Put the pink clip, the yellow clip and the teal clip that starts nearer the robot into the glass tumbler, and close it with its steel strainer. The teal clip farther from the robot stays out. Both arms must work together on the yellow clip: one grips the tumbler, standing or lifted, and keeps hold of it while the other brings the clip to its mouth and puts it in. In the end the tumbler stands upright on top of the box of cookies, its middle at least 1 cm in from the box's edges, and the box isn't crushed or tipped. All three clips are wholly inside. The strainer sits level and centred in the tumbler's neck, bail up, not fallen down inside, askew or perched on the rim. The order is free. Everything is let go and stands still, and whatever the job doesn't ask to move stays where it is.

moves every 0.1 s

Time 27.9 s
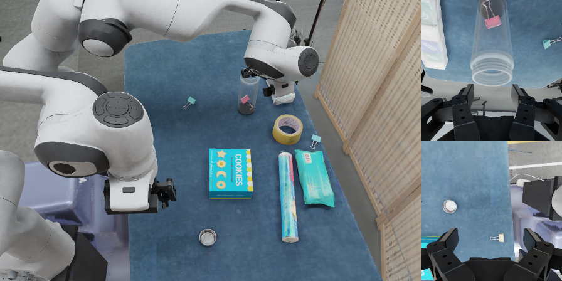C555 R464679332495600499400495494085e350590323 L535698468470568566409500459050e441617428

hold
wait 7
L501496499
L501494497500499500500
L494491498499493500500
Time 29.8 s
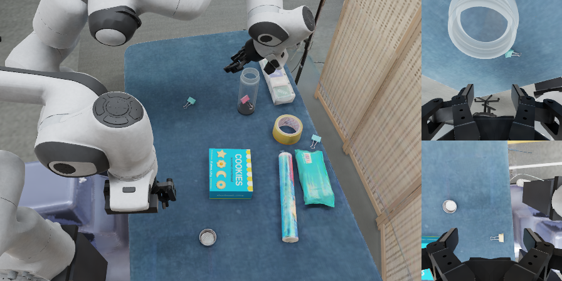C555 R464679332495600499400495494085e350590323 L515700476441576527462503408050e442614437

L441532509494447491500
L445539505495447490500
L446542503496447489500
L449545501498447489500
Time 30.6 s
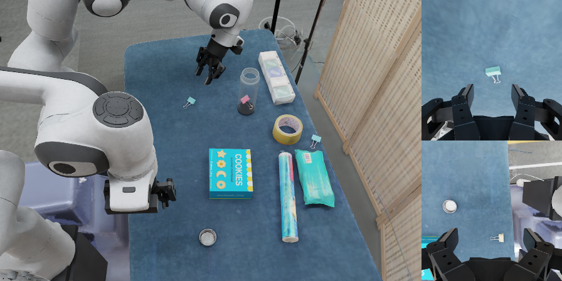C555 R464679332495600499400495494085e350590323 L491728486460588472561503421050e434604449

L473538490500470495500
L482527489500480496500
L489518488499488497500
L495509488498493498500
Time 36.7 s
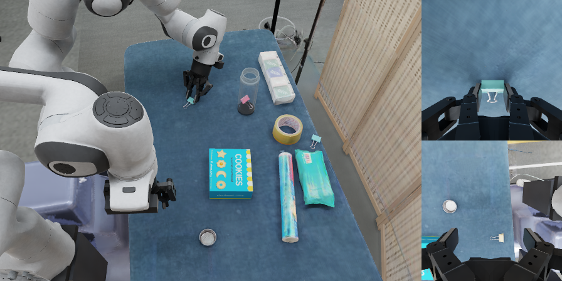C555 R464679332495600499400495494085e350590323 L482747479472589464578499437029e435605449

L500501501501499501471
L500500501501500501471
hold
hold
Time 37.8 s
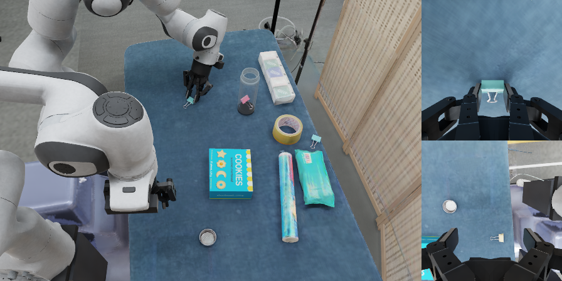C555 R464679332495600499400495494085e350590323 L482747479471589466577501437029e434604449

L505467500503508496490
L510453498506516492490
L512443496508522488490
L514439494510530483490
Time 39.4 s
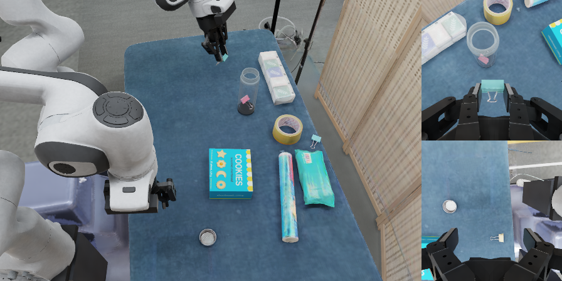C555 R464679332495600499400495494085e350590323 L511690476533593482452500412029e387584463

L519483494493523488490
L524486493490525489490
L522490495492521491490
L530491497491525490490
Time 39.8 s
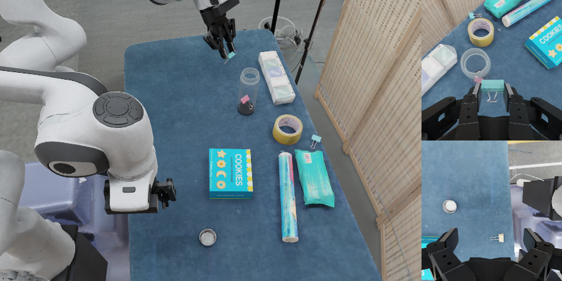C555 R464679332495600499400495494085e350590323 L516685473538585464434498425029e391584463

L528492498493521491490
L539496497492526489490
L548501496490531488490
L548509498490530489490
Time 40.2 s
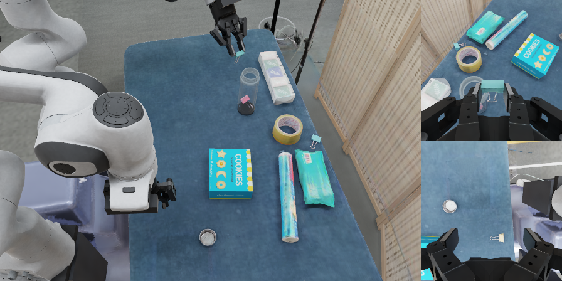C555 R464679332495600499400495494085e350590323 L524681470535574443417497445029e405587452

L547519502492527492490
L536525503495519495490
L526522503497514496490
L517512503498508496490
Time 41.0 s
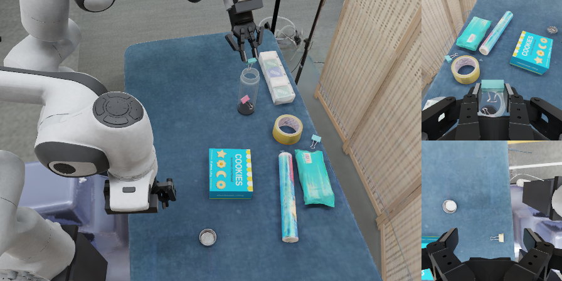C555 R464679332495600499400495494085e350590323 L534688470525571434407498462029e428599446

L505496502497502496490
L504498502497502497490
L503500501498501498490
L502501500
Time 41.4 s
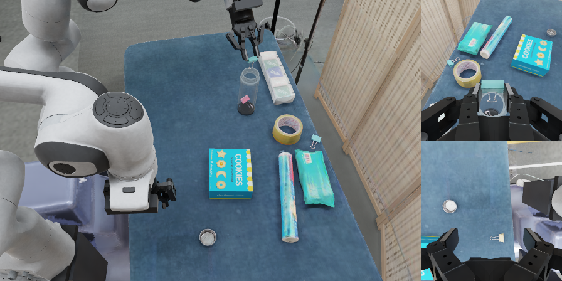C555 R464679332495600499400495494085e350590323 L534687471526568432407500464029e429600447

hold
hold
hold
hold
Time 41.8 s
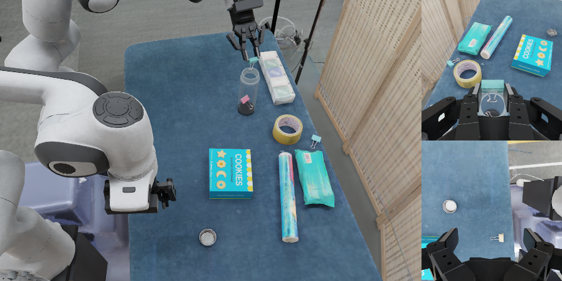C555 R464679332495600499400495494085e350590323 L535687470526568432407500464029e429600447

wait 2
L499502500
L499505500
L499513500
L500521501
L500527501
L499531501
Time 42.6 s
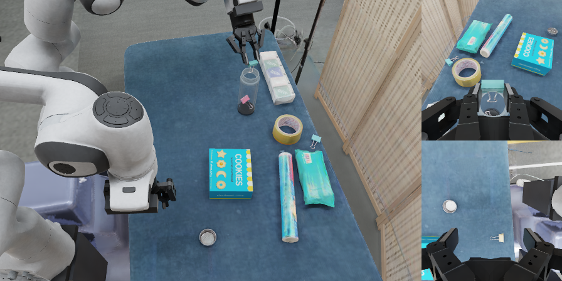C555 R464679332495600499400495494085e350590323 L535692470526568431407499464029e431602447

L499526501
L499520501
L500512501
L500506501
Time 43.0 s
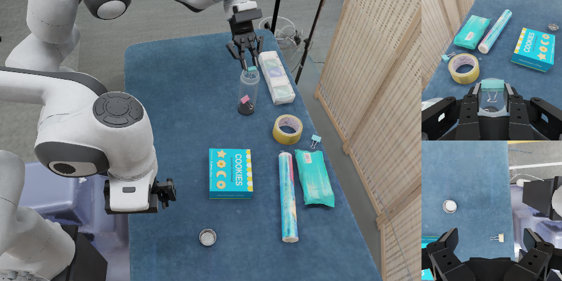C555 R464679332495600499400495494085e350590323 L535697470525568431406498465029e434604446

L501503501
L501502502
L500502502
L500502502
L500502501
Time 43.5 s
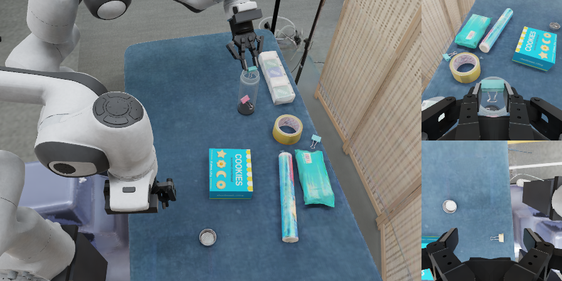C555 R464679332495600499400495494085e350590323 L535698471525568432407499464029e434604446

hold
hold
L499498499
L499497499
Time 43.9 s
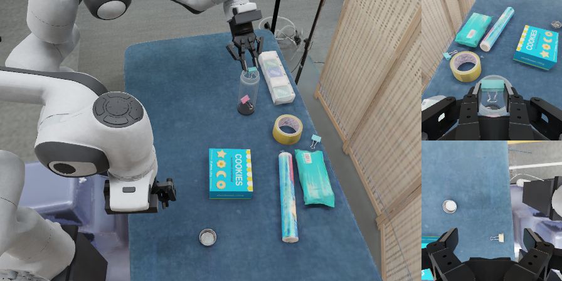C555 R464679332495600499400495494085e350590323 L535699471526569432407499464029e434604446

L499497499
L499497499
L499498499
hold
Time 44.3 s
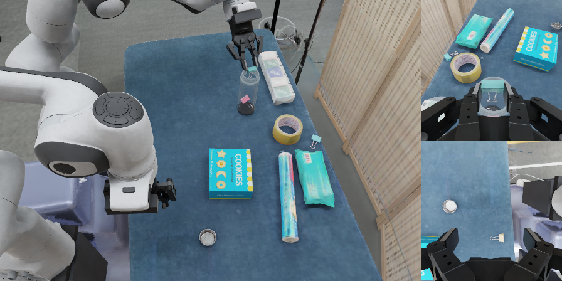C555 R464679332495600499400495494085e350590323 L535698471527568432407500464029e433603447

hold
hold
hold
R498500506500496500465 L500501500501501500540
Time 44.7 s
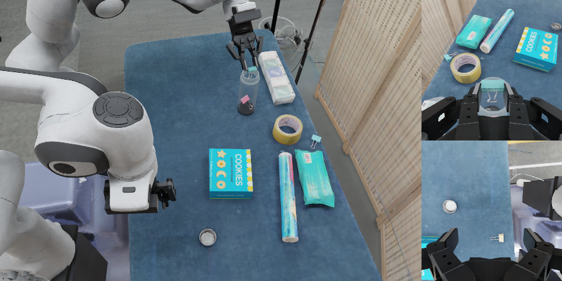C555 R464679332495600499400495494083e350590323 L535698470527568432407500464029e433603447

R496500511501493499465 L500501500501501500540
R491501526502483499468 L500501500501500500540
R486502538503476499477 L499501500501500500540
R481510551505465500486 L498499503500500500539
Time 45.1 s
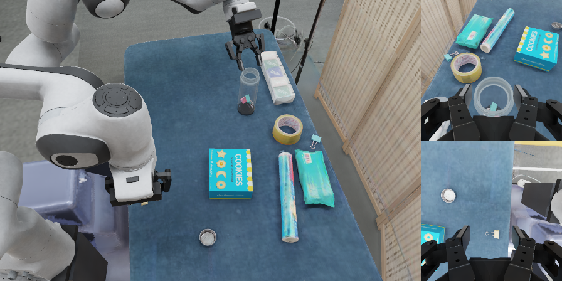C555 R463679339495600500403495477053e350590320 L535698471527568432407500464059e433603447

R477518557506457500495 L497497506499501500530
R477534556507452501500 L493503514496501499521
R480548552507449501500 L490510522493501498512
R484564544507448503500 L486527532487501496500
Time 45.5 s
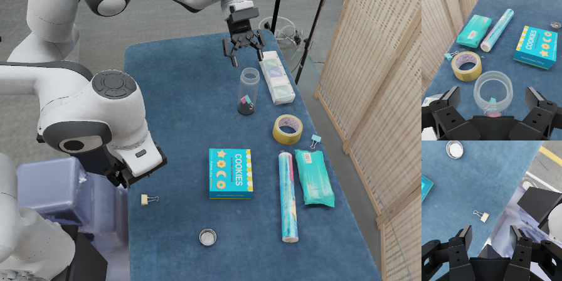C555 R455688355493600502425496434050e353590314 L533699474528566430407501464085e434604450

R488575538507448504500 L485544539482500494500
R491582532506448506500 L488559537480500494500
R493586528505448507500 L492568531480501494500
R496586524504451507500 L501560516484502495500
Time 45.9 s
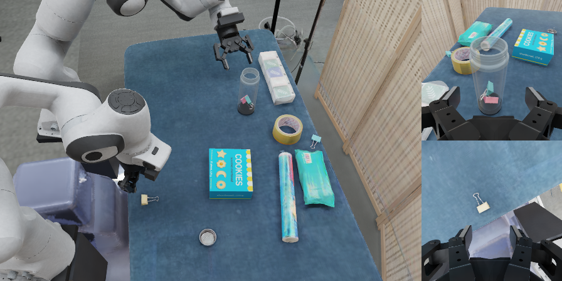C555 R451707364489599502464498407050e367585314 L527711484533551421408501462085e440611460

R498585522503455507500 L508549503487503496500
R500576517502464506500 L513530492492503497500
R502567513501471505500 L515515487495503498500
R505549510501481503500 L512505490497503499500
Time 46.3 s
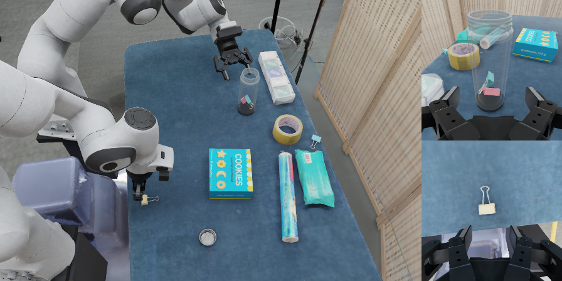C555 R448731368482598497507499400050e391582328 L528724483534542416407500463085e446622466

R509535508501489502500 L508500496
R510520507501495501500 L505500501
R510511505502497500500 L503501502
R509505505 L503502502
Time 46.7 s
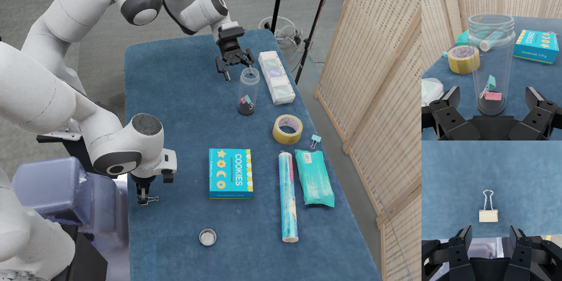C555 R449737369480598496514499401050e399584334 L530723482533541415407501464085e447622466

R507503504 L502502503
R506502504 L502503503
R506502504 L501503503
R505503503 L501501502
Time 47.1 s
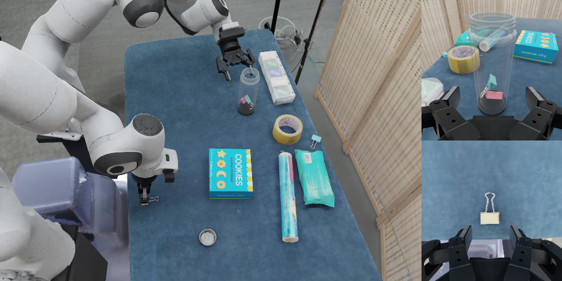C555 R449737370481598497514500401050e400584334 L530724482533541415407501464085e448624466

R503503502
R502502501
L500498499
hold
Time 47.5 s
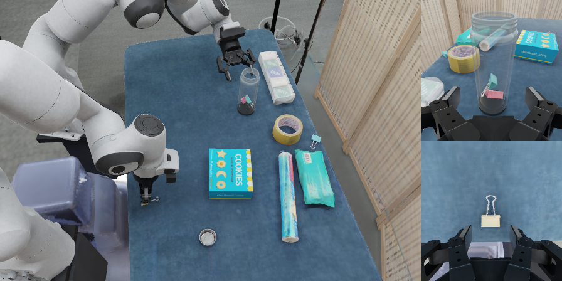C555 R450738370481598498515500401050e401584335 L530724483532541415407500464085e448624466

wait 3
R499503500 L501499496
R499507500 L502500492
R497515500 L505501485
R496522500 L507502477
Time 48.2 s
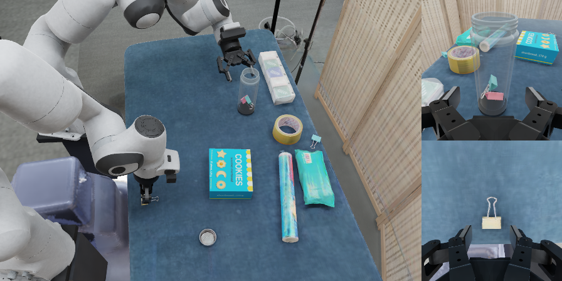C555 R451739371481598498514501401050e403585337 L531724481532540414406500465085e448624466

R494526499 L510503469
R493527499 L512505464
R493522499 L511505465
R494516500 L509504469
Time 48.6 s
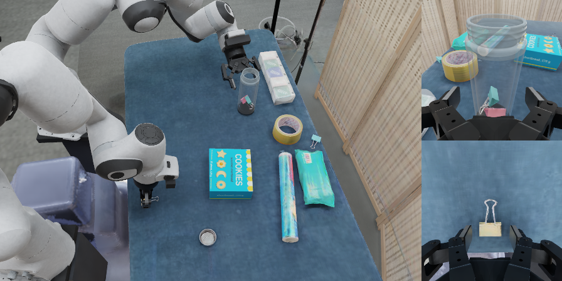C555 R449746370481598498514500401050e408587342 L535725472531540414406499466085e449625462

R496509501 L506502477502497500500
R498504502 L504500485502497500500
R499501502 L501498491501497500500
R499500503 L499497495
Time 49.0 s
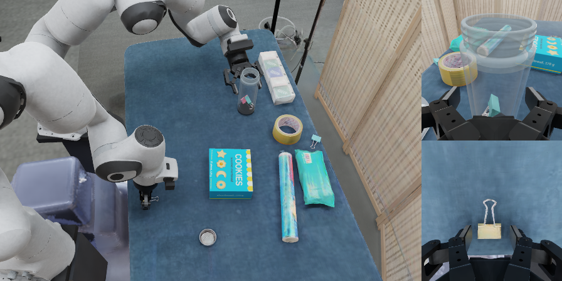C555 R449748370481598497514500401050e410588343 L536726468531540414406499466085e449624460

R499500502 L499498497
L499498497
L499498497
L499498497
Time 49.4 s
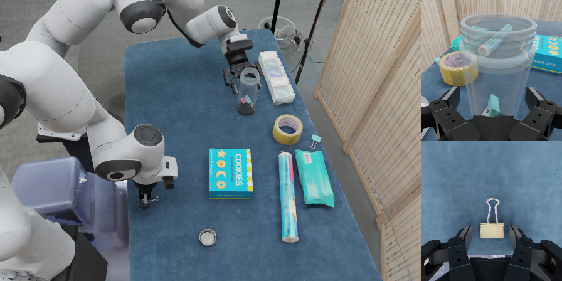C555 R448748371481598498515500401050e409588343 L536726468532541414407499464085e449623460

L499498497
L499498498
hold
hold
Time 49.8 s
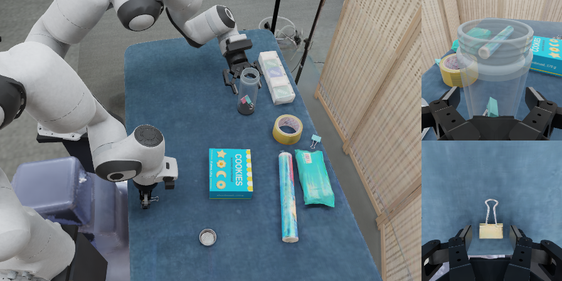C555 R448748370481598498514500401050e410588343 L536725467533540415407499463085e448622460

L500502501
L500502501
L500502501
L500502501
L500502501
L500502501
L500502501
L500502501
L500502501
L500502501
L500502501
L500502501
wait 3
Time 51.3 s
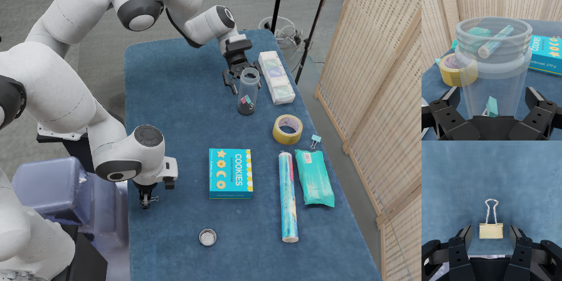C555 R448748370481598498514500401050e410588343 L536725467533541415407500463085e448622460

hold
hold
hold
hold
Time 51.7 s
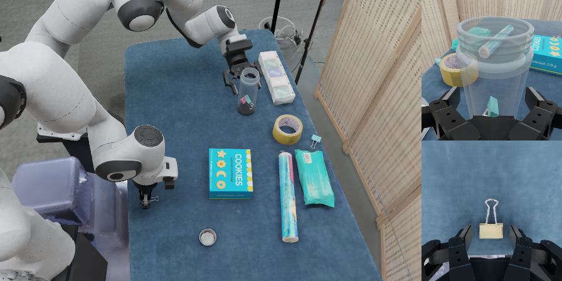C555 R448748370481598498514500401050e410588343 L536726467533541415407500464085e448622460

hold
hold
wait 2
R500500500499500500460 L499499499500501500460
R500500500499500500460 L499499499500501500460
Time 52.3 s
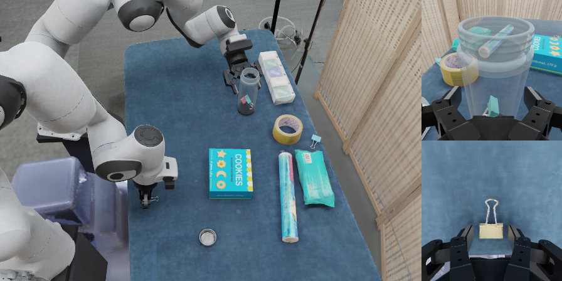C555 R448748370481598498515500401043e410588343 L536726467533541415407500464077e448622460

R500500500499500500460 L499499499500500500460
R500500500500500500461 L499499499500500500460
R500500500500501500470 L499500499500500500460
R500500500500501500471 L499500499500500500460
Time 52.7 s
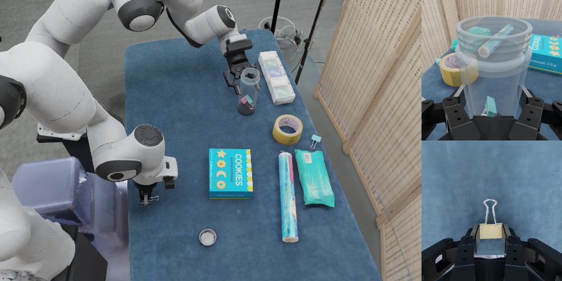C555 R448748370481598497516500401029e410588343 L536726467533541415407500464065e448622460

R500500500500501500471 L500500499500500500460
R500500500500501500471 L499500499
L500500499
L499500499
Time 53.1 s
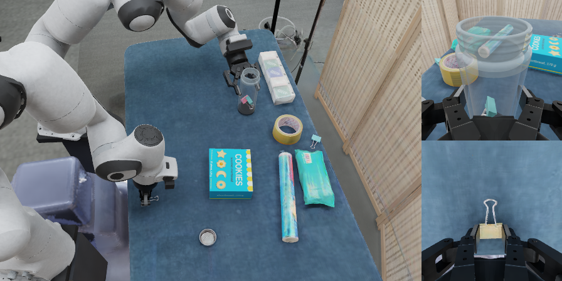C555 R448748370481598497515500401029e410588343 L536726467533541415407500464065e448622460

L500500499
L500500499
L500500499
L499500499
L500500499
L499500499
L500495499
L500490499
L498480493500501500490
L497469487500502500490
L493461471500505500490
L490455457499507500490
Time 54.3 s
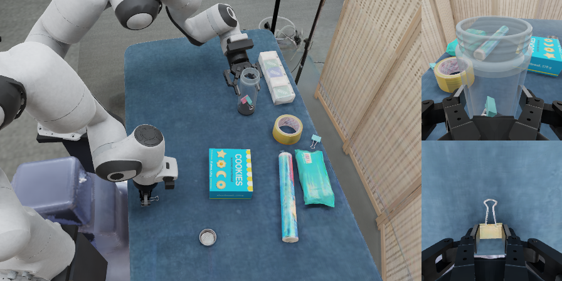C555 R448748370481598497515500401029e410588343 L535722463528542414405501469065e446619458

R500495500 L485456443498509501490
R500491500 L482459433498510501490
R503478501500503503490 L480464428498510501490
R506465502499506505490 L479468427499510501490
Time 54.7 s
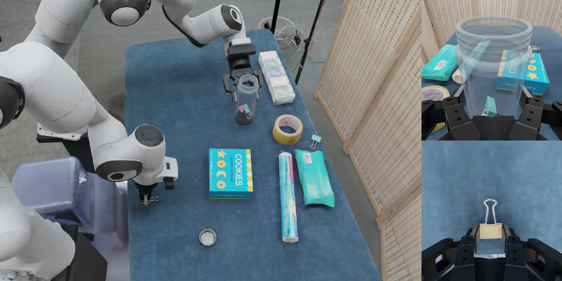C555 R449748370481598497513500401029e409588343 L532714446518541411402501481065e442613452

R513446505499512511490 L479472428499510501490
R521431507500518514490 L479474430500510501490
R531420508501525519490 L480475431500510501490
R537416508502530523490 L480476431500510501490
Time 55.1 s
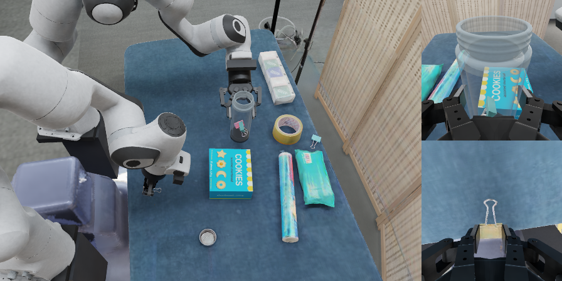C555 R454730373465594503492500400029e403585335 L525709421502541409400500497065e437608445

R540416509505533525490 L481479430500510501490
R542420511507534527490 L481482430500511501490
R544425513510534527490 L483486436500510501490
R548430514511534527490 L485490442500508500490
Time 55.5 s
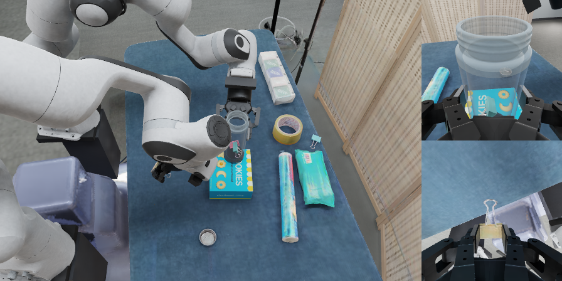C555 R466705376449581528456503410029e404585331 L519707399489540409401500512065e435606440

R553435516513533526490 L490495459501505500490
R557438516515532525490 L495498474501503500490
R560441517518532524490 L500501489
R561442517520532522490 L503504498
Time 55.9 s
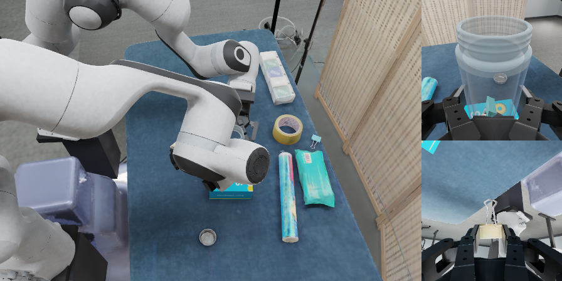C555 R480689381448564556429503430029e412587331 L516708389484541410401500517065e434606437

R565449517522532520490 L505507501
R567455517523531517490 L505509501
R566468516523529514490 L505507500
R565479516523527512490 L506504500
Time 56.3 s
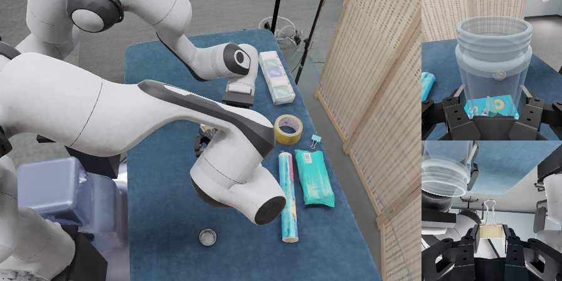C555 R503675387469536588406502466029e420590331 L516711390484541410401499517065e435607436

R554491514520521509490 L507501499
R546498512517517506490 L507501499
R531502509511510504490 L507501499
R520502507507505502490 L507501499
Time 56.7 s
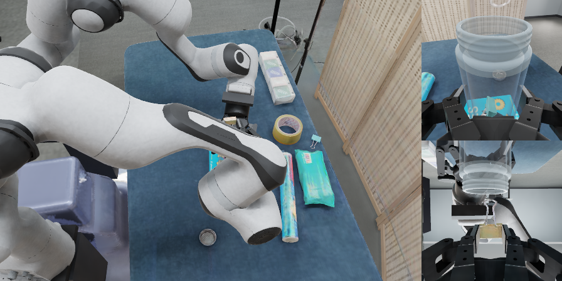C555 R516676390485520597401499485029e427594332 L516711390484541410401499517065e435607436

R511498505504501500490 L507501499
R506494503 L507501499
R504492502 L507501499
R503491502 L506501499
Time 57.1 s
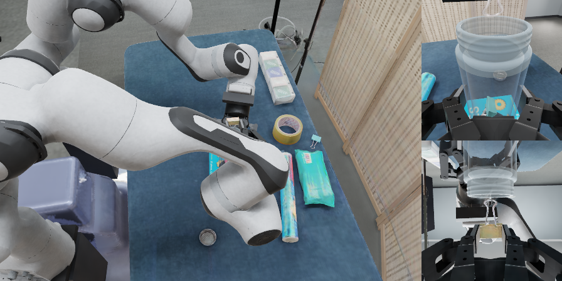C555 R517677391487518597401498487029e429595332 L516711390485541410401499517065e436607437

R503492501 L505500499
R502492502 L504500500
R501494501 L503500500
R500496501
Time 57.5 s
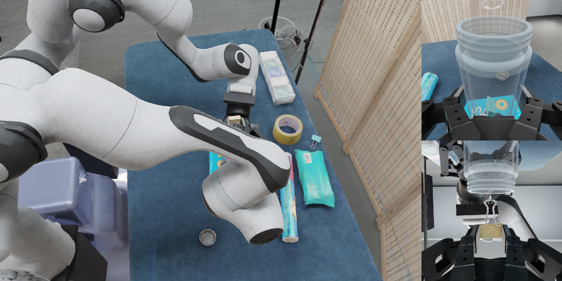C555 R518675391487518598401499487029e429595332 L517711390486541410401500516065e436607437

R499497500
hold
hold
hold
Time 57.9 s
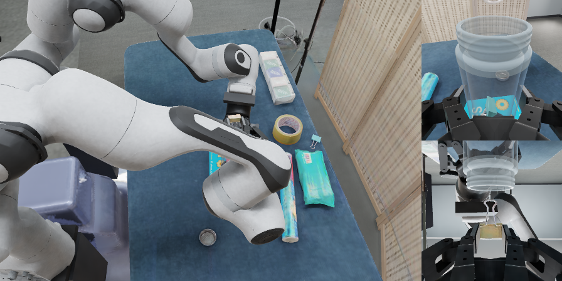C555 R518674391486517598401499486029e429595332 L517711390486541410401500516065e436607437

hold
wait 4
R500503498
R500506497
R501513495
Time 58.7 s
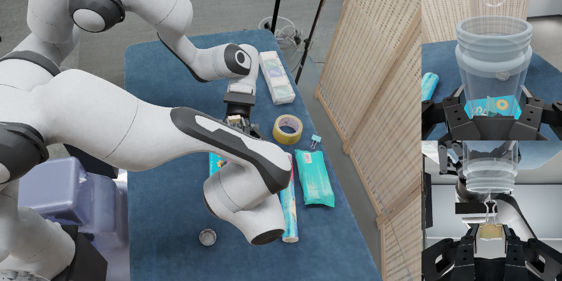C555 R518675391486517598401500486029e430596332 L517711390486541410401500516065e436607437

R501519494
R501524495
R501526496
R501521498
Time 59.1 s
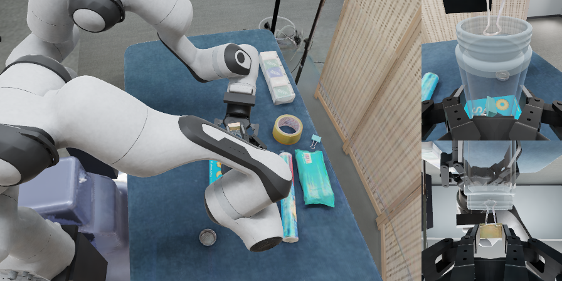C555 R518682389486517598401500486029e433598332 L517711390486541410401500516065e436607437

R501516500
R501508501
R502502501
R502499501
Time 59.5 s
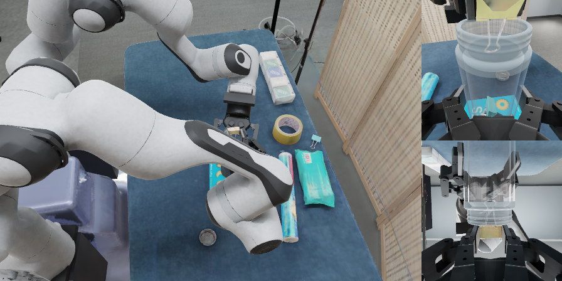C555 R518685389485517597401499485029e435599332 L517711390486541410401500516065e436607437

R501498500
R501498500
hold
hold
R500499500500501500521
